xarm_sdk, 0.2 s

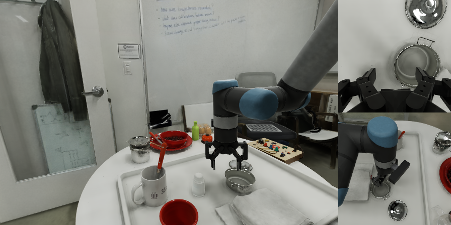R 582 20 75, -4 -5 -100, -67 -74 6, 71. Camera 223 434 414, 85 -46 -25, -48 -88 -3
arm.set_servo_cartesian([582.1, 20.1, 75.4, 176.3, 0.0, -42.4])
arm.set_gripper_position(713)

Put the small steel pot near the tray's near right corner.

arm.set_servo_cartesian([581.3, 19.6, 72.3, 176.4, 0.0, -42.4])
arm.set_gripper_position(516)
